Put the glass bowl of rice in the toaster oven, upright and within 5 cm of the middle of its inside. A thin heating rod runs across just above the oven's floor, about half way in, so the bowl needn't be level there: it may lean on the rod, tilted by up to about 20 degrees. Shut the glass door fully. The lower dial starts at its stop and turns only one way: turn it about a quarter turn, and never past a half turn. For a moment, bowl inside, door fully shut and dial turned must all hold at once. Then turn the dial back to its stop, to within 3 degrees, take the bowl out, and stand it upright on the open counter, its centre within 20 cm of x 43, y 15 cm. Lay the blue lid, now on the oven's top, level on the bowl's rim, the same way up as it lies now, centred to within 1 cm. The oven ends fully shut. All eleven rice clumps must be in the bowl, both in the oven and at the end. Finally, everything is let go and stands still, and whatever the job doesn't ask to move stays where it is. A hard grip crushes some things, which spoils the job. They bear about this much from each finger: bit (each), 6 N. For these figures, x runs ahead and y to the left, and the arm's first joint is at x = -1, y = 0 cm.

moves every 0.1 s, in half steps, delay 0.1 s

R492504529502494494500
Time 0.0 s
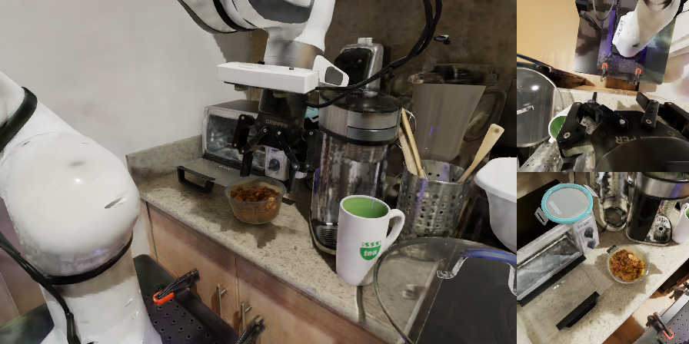C523 R502555360480596480417494556088e424458304

R483508558503488491500
R477512575505484487500
R470514589505484485500
R468516593507484486500
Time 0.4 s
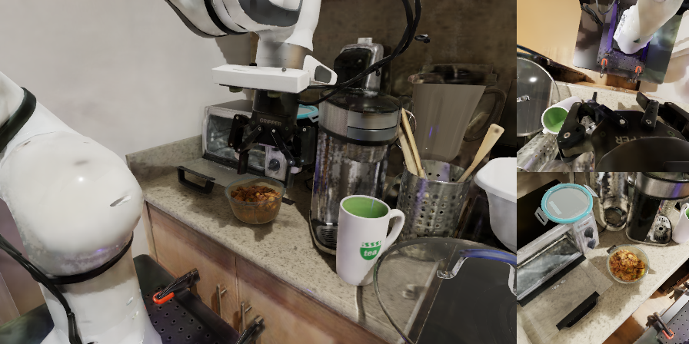C523 R500556369486597480413498549088e425458304

R470514587507486486500
R470514589507486486500
R471516592507486486500
R472516588507486488500
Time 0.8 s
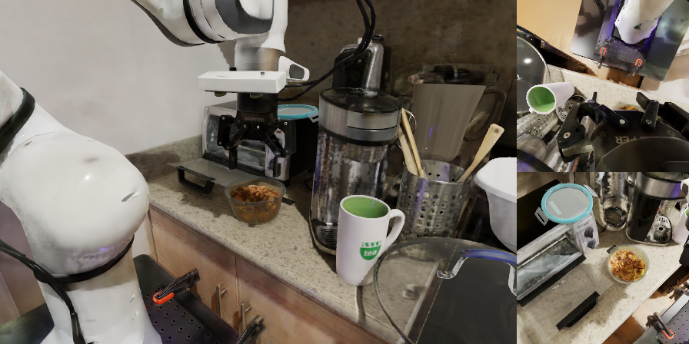C523 R497558380495598482409503542088e426458304

R471518590507486488500
R471520592507484488500
R472520588507486488500
R471524590507486488484
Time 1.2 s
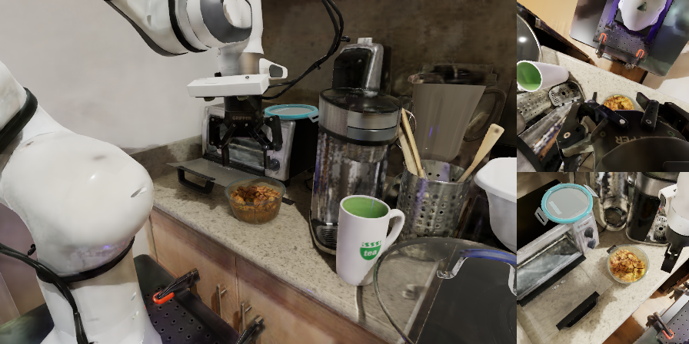C523 R492561395505599486406509532088e428456308

R473526592507486488484
R475526587504486489486
R476528589504486489477
R478526588505486487481
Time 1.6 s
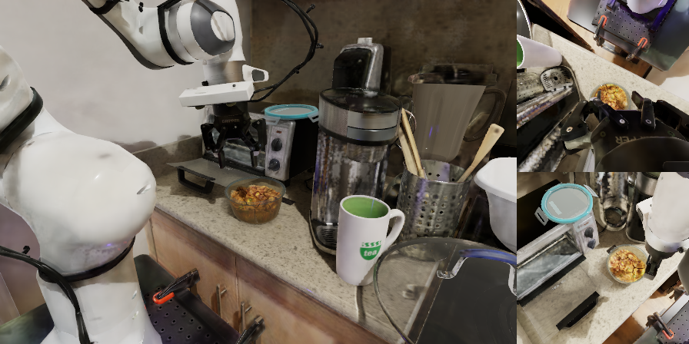C523 R488564405511599490404514525071e431455312

R484524586503486486484
R490516567502490490493
R493514559502492490482
R497510554503494492482
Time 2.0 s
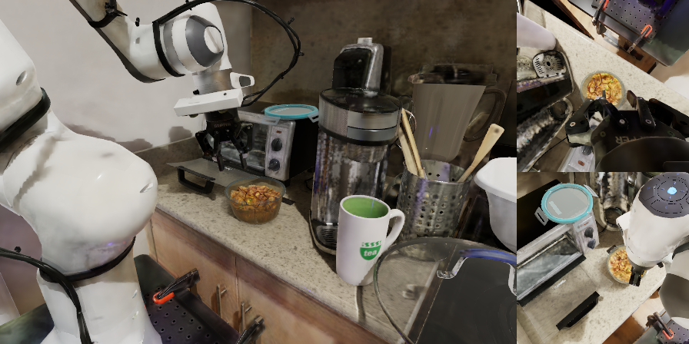C523 R484568415517598493403518518052e433453319

R497508550503494492484
R496506545503494492494
R498506542501494492500
R497504537500496494500
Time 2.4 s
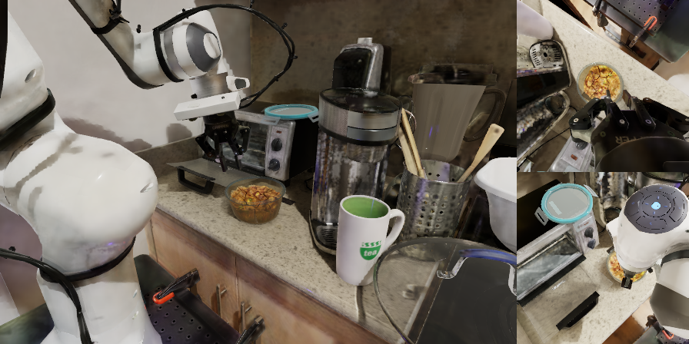C523 R483571421521598495403521515034e435453323

R498502535500498494500
R498502533502498494500
R498502533502498494500
R500502530
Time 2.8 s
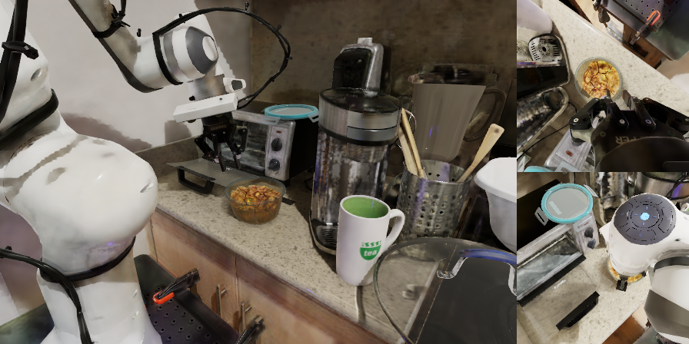C523 R482572424523597496404523513034e436452326

R500500523
R502498518
R503496516
R503494514
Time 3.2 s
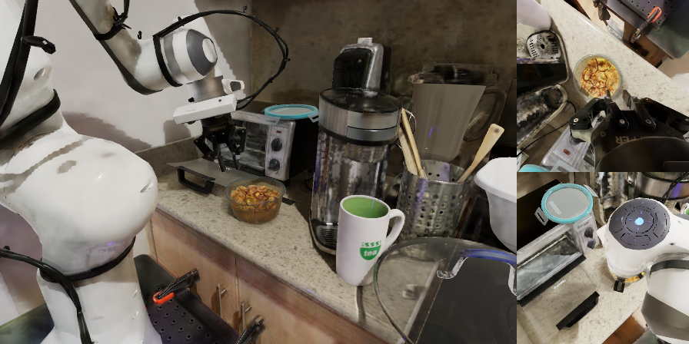C523 R482572425523597496404523512034e437452327

R503494514
R502496511
R502498507
hold
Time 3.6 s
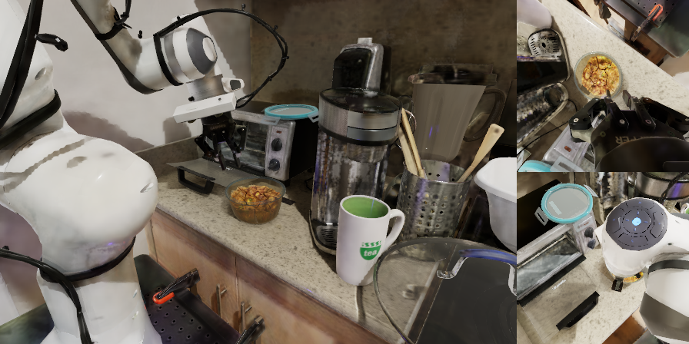C523 R482572427524597496404524513034e437452328

hold
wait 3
R496516488
R491534478
R486552469
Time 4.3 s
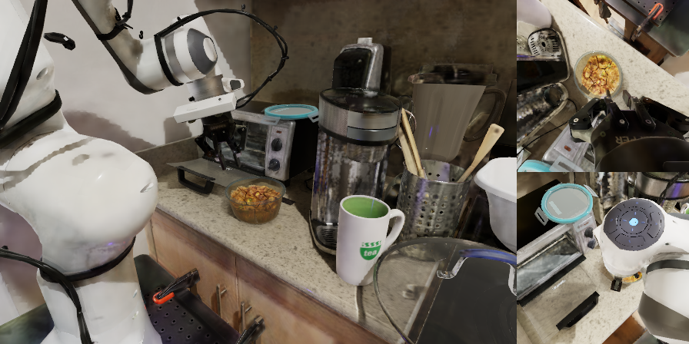C523 R482572427524597496404524513034e438452329

R485562465
R488552470
R493546478
R499538485
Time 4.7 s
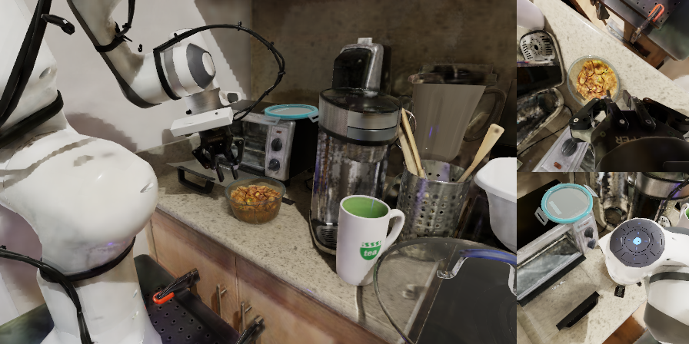C523 R480580424524597495404524513034e439452330

R502536490
R503532491
R503530491
R503528491
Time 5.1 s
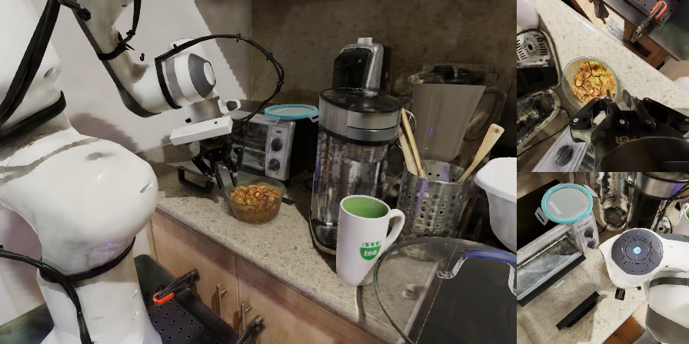C523 R480584423524597496404524513034e440452333

R503526491
R504526489
R504522489
R504516489
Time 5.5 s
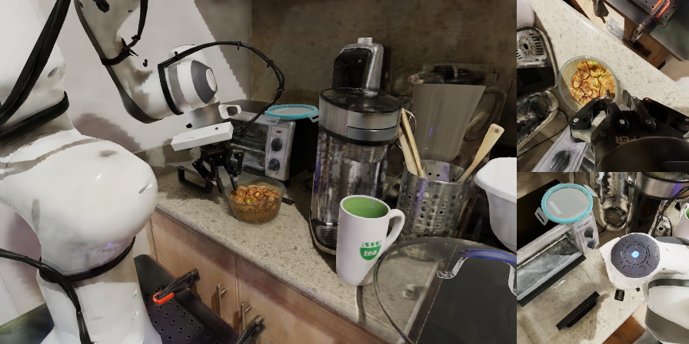C523 R480587423524597496404524513034e441452335

R503510491
R503506491
R503504491
R503504491
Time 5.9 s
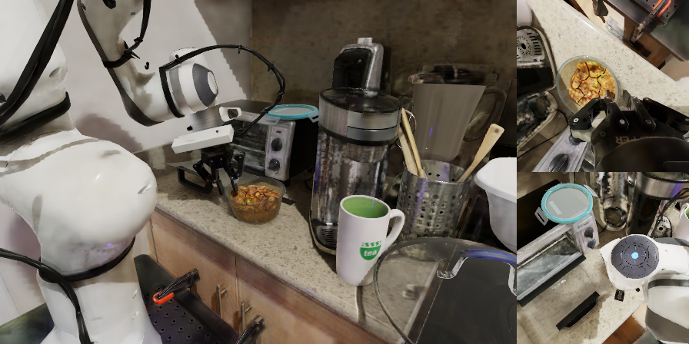C523 R480588423524597496404524513034e442452336

R501502492
R500498494
R501496498
R501494498
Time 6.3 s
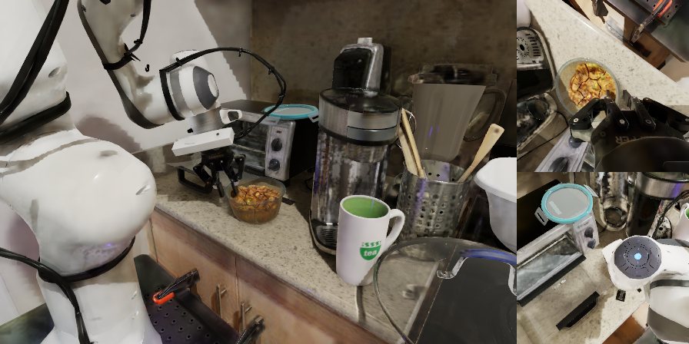C523 R480589422524597496404524513034e441452336

R501494498
R501496498
hold
hold
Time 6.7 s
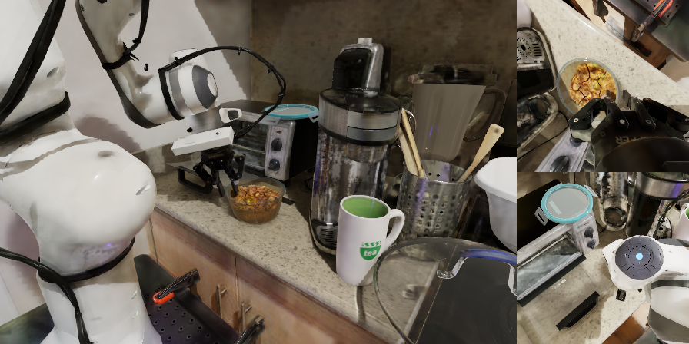C523 R481589422524597496404524513034e441452335

hold
hold
hold
R500500500500498500466
R500500500500498500466
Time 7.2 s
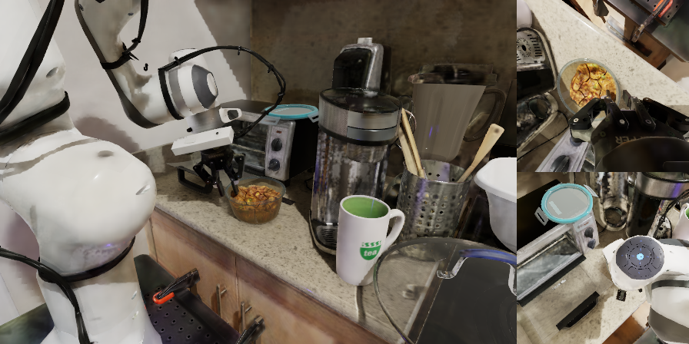C523 R481589422524597496404525513033e441452335

R500500500500498500469
R500500500500498500479
R500500500500498500488
R499500502500498500494
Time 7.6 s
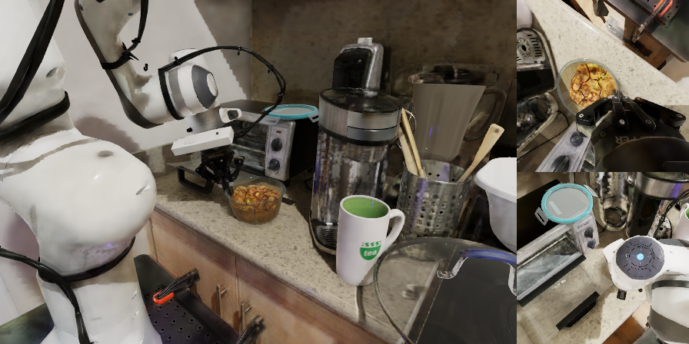C523 R481589422524597496404525513007e441452335

R499500502500498500494
R499500502500498500494
hold
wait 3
R499470502
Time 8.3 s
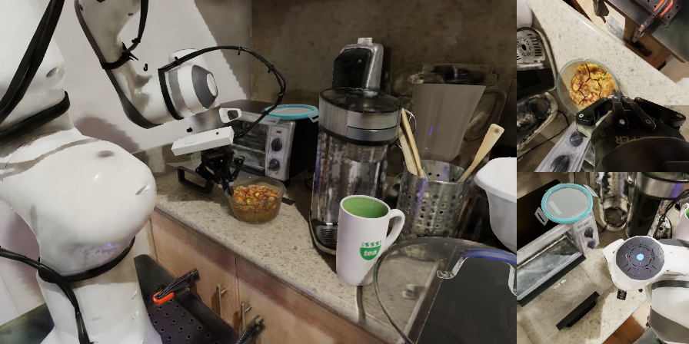C523 R481589422524597496404525512007e441452334

R497438503500496500494
R488402510500482500494
R480370520501470498494
R468360535503460497494
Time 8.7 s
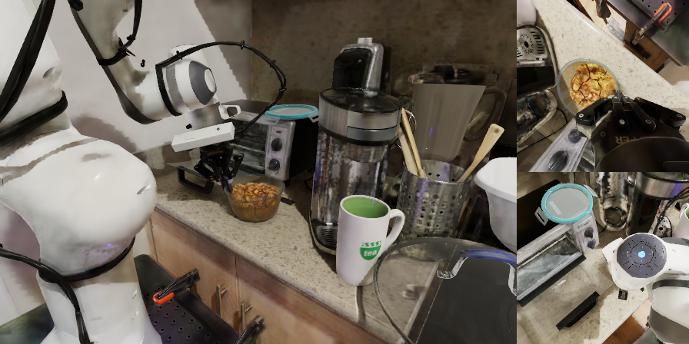C523 R479583422524597497403524504007e438452330

R461362543503454497494
R452392555503450499494
R446422566502448501494
R443448575501448503494
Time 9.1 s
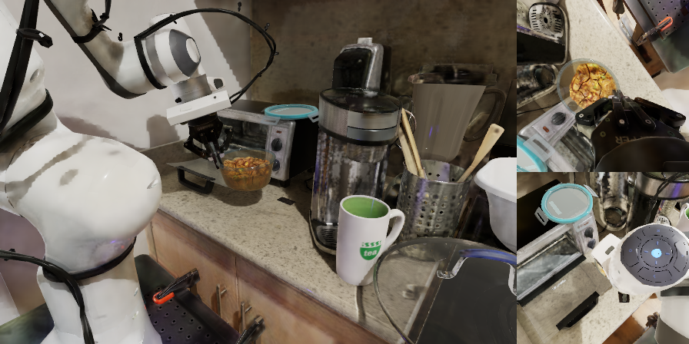C523 R473569429527596505406528479007e435453322

R440464582501448503494
R440472593501450503494
R441478604503450503494
R456480590503464503494
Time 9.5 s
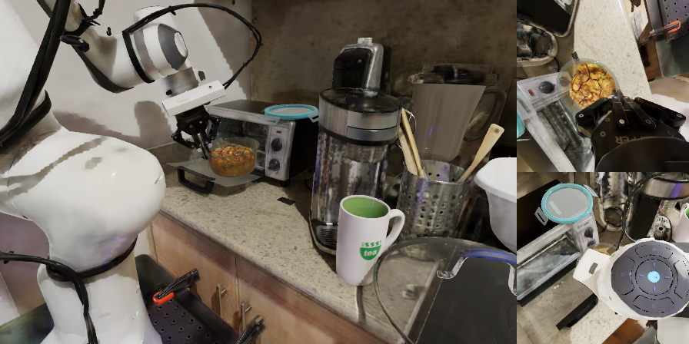C523 R464567437525596512416528454007e436453323

R457482593503466503494
R460482592502466501494
R462480593504466501494
R473478575504478501494
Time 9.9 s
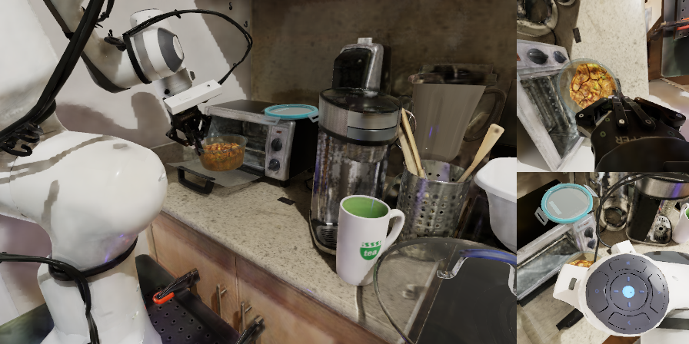C523 R459568445522596515424527441007e438452329

R476478570504482501494
R481478563504484499494
R481476563504482499494
R482476561504484499494
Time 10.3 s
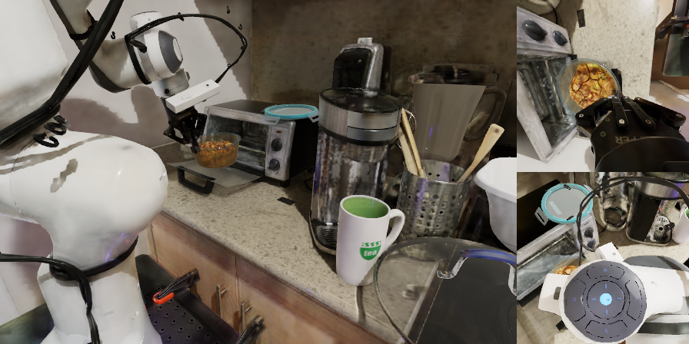C523 R455568451520596517430527433007e440452334

R483476558504488499494
R486476555506490500494
R488476551506490500494
R488474549506490500494
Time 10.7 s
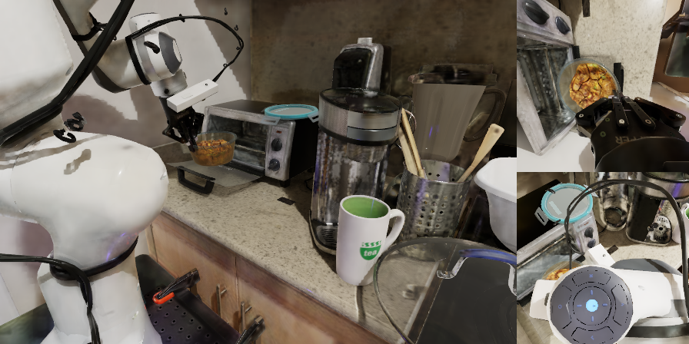C523 R453569455519596519436527428007e440453337

R488474549506490500494
R490474545506494500494
R494474540504496499494
R495474537
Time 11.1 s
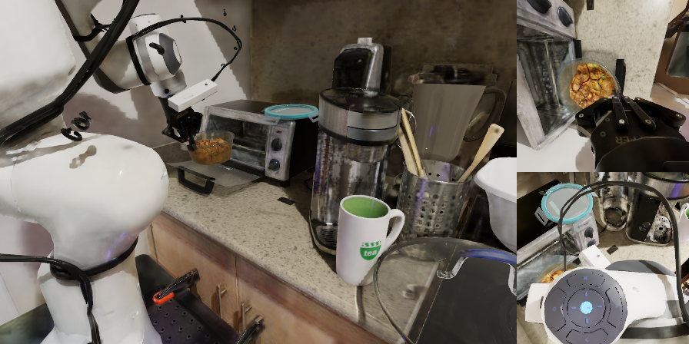C523 R452569457519596520438527426007e441453339

R497474533
R497474531
R497472531
R499476527
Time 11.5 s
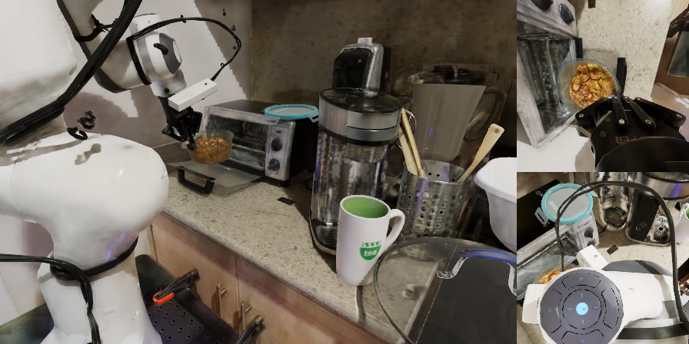C523 R451568459519596521439528426007e441453339

R500484517
R502494507
hold
R502504494
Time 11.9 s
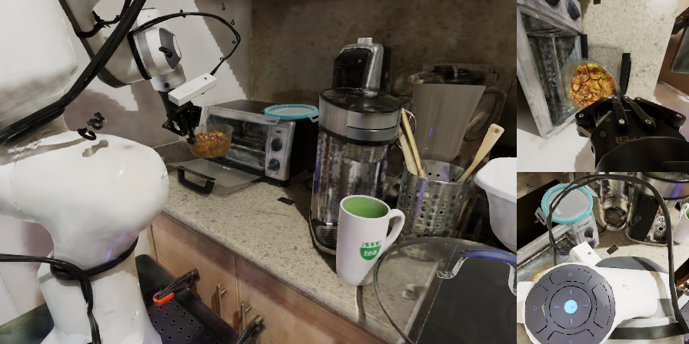C523 R451565461519596522439529426007e441453340

R502502494
R501500496
hold
hold
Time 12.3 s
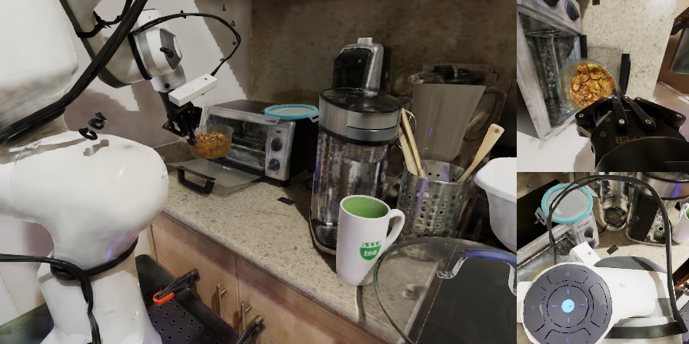C523 R451566461519596521439528426007e441453341

hold
R524508515503502499494
R548518530505502498494
R558522540507504498494
R565528556510504497494
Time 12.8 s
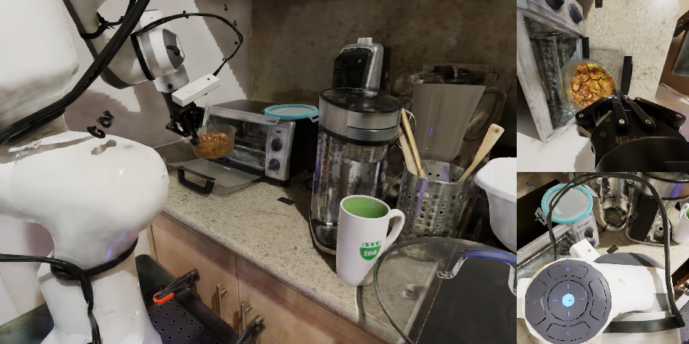C523 R456567462520595522439530426007e443453343

R567532567512504496494
R552528562511504498494
R549526569511502498494
R549524575514502497494
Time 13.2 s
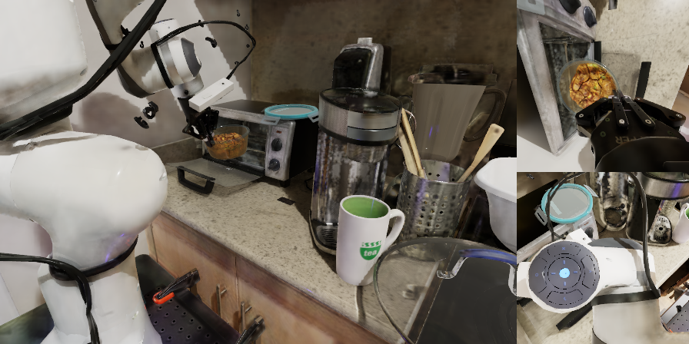C523 R465570469524594525440534428007e446455349

R534518564512502496494
R534520564514502497494
R534520564515502495494
R526516552513502498494
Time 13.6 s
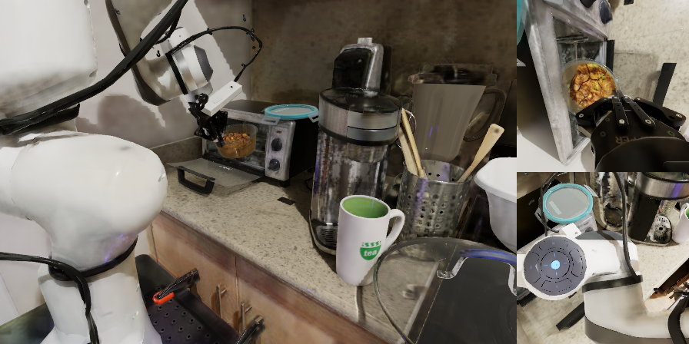C523 R471572476527592529442539429007e449457356

R525518549513502498494
R521518546513502498494
R520518544513502498494
R512514536511502500494
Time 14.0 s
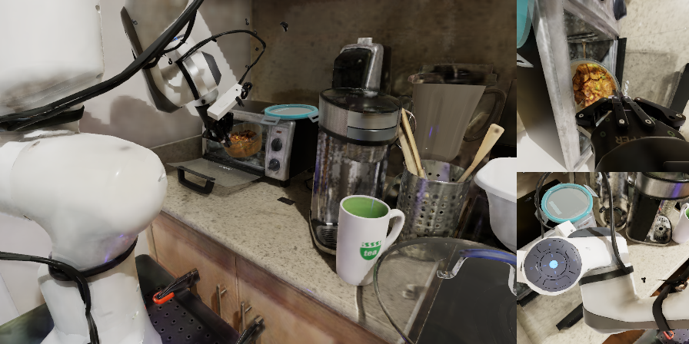C523 R476575482531589532443545431007e451459360

R507514532511502500494
R504512529510500502494
R500512528510500502494
R500512528508500501494
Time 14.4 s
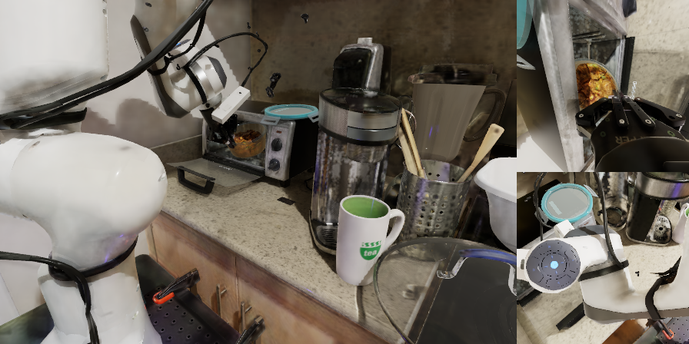C523 R479577485533588535444548432007e453461364

R499512525508502501494
R499514527508502503494
R496512524508500503494
R493508519507500505494
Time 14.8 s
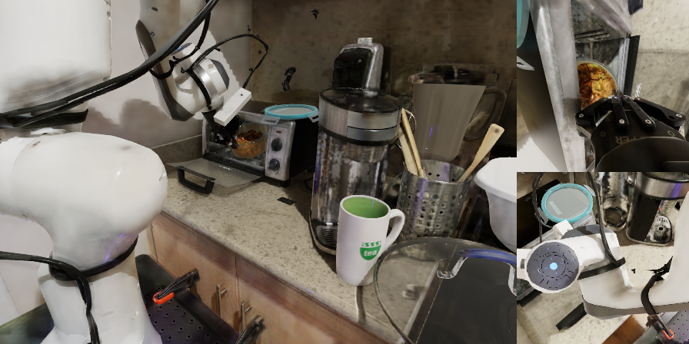C523 R481578487534587536445550433007e454462366

R492506516507500505494
R491504512505500504494
R490504511505500504494
R490504511505500504494
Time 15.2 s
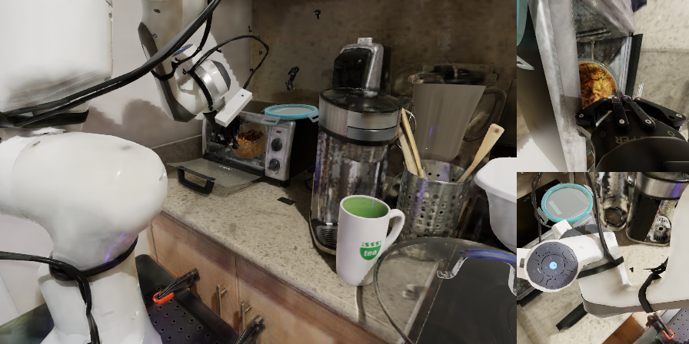C523 R481578488534587537445550433007e454462366

R490504509
R493504506
R497502503
hold
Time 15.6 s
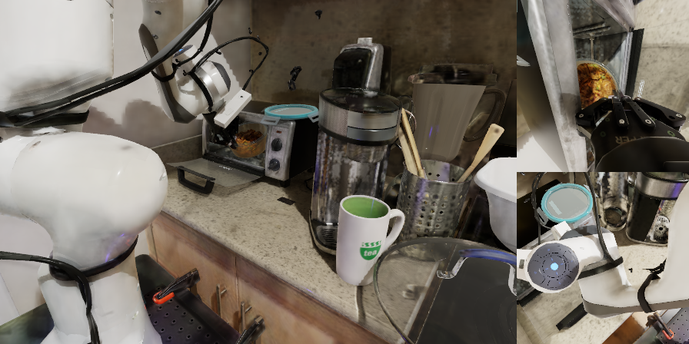C523 R480578489533586538444551434007e454462367

hold
R500502500500500500520
R500502500500500500520
R501502498500500500519
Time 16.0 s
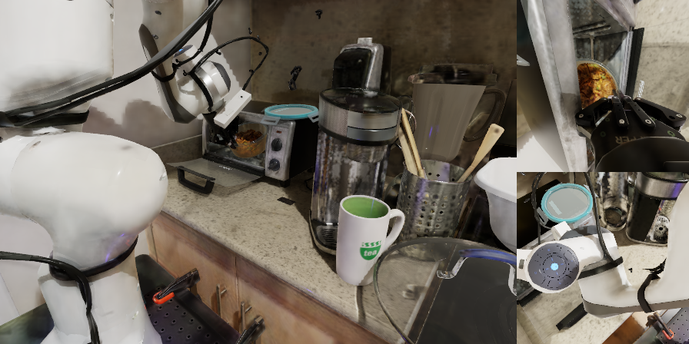C523 R480577490533586540444551435017e454462367

R499510491497502501510
R489494477
R483472466
R465462445
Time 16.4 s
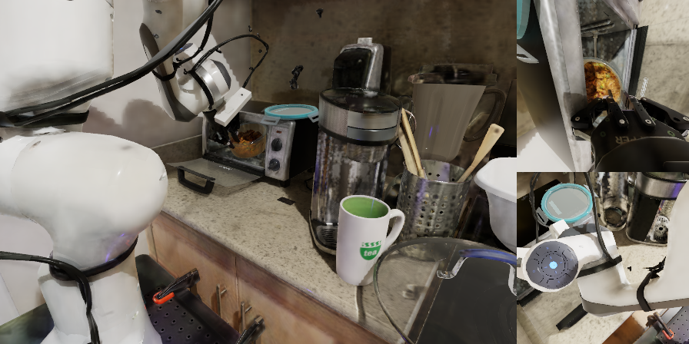C523 R480576491533585540444552435027e453462366

R447458423
R452470421494500500500
R446486410498502495500
R443504400503504491500
